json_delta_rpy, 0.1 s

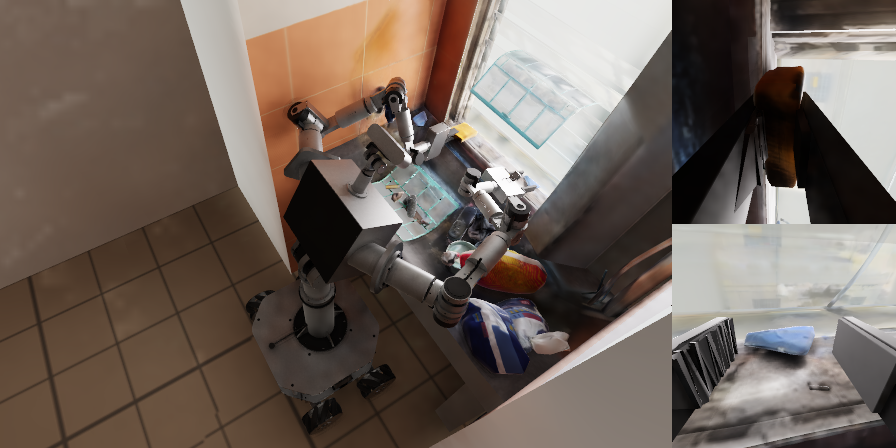R 690 -116 178, 96 -17 -24, -16 -99 4, 71. L 620 231 172, 98 10 -19, 19 3 98, 15. Camera -468 -623 1440, 28 47 -84, 86 -51 0

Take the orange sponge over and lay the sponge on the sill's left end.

{"right": {"position": {"x": 2.5, "y": 1.4, "z": -2.1}, "rotation": {"roll": 0.3, "pitch": 0.2, "yaw": -0.7}, "grip": 0.99}, "left": {"grip": 0.76}}
